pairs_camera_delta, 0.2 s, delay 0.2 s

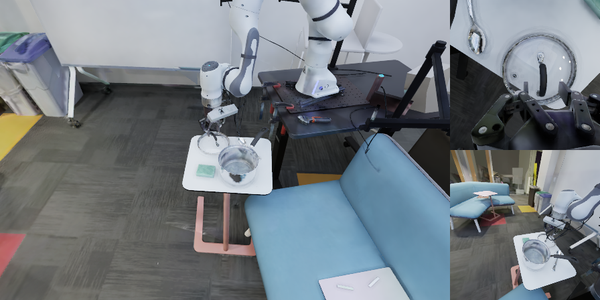R -59 -92 1199, 1 70 71, -85 38 -36, 50. Camera 873, 0 -70 -71

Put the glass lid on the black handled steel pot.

position x=-2 y=+10 z=+9 rotation rx=+0.0 ry=-0.1 rz=+0.0 grip=-1
